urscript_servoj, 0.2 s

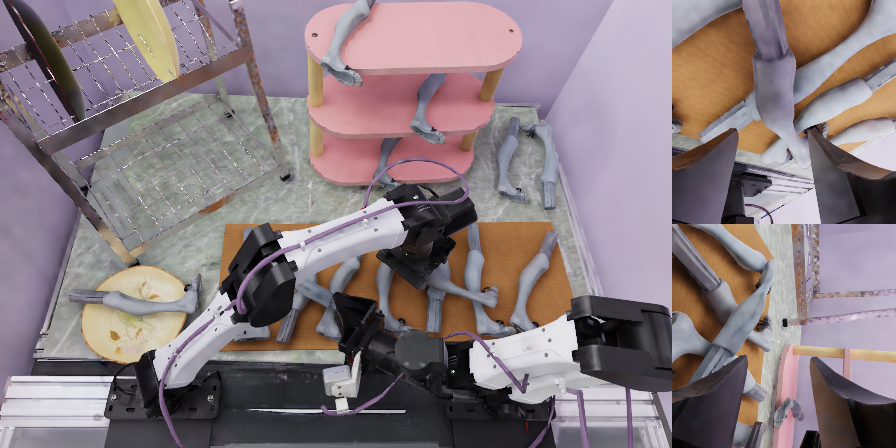R joints 83 70 9 47 22 -73, 130 -8 125, 48 85 -22, 27 9 96, 52. L joints -64 138 132 -70 -7 -111, 225 -186 93, 22 -16 -96, 71 -65 27, 59. Camera -184 19 944, 52 -2 -86, 0 -100 3
servoj([1.4532, 1.2181, 0.1566, 0.8241, 0.3914, -1.2798]) # right
rq_move(103) # right
servoj([-1.1237, 2.4156, 2.3074, -1.2219, -0.1306, -1.9351]) # left
rq_move(82) # left

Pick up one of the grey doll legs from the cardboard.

rq_move(102) # right
servoj([-1.1355, 2.4531, 2.2978, -1.1826, -0.1669, -1.9378]) # left
rq_move(81) # left
